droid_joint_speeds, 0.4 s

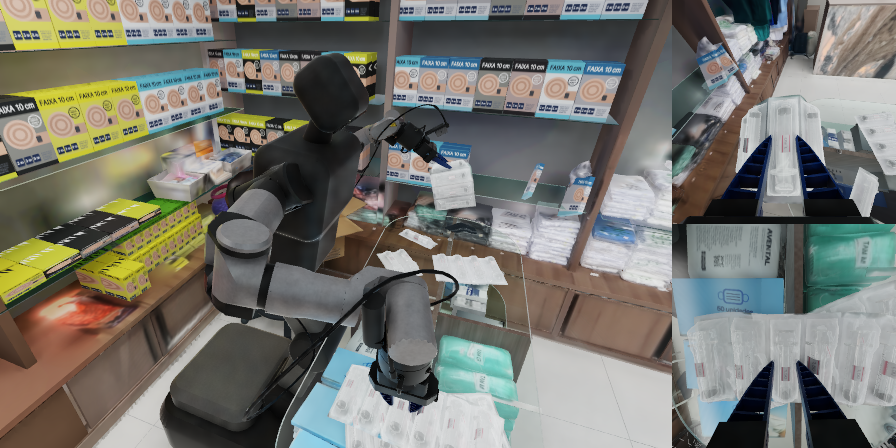R joints -39 -90 40 -95 79 -74 16, 341 -383 42, 1 21 -98, 100 -2 0, 29. L joints 31 51 65 -126 -104 -67 -90, 318 544 225, 82 14 -56, 17 -98 0, 31. Camera 378 -844 693, -31 82 -48, 94 35 0

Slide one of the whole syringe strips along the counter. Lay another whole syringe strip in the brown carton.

[0.00, 0.00, 0.00, 0.00, 0.00, 0.00, 0.00, 1.00, 0.13, -0.22, 0.15, -0.07, -0.18, -0.03, -0.14, 1.00]
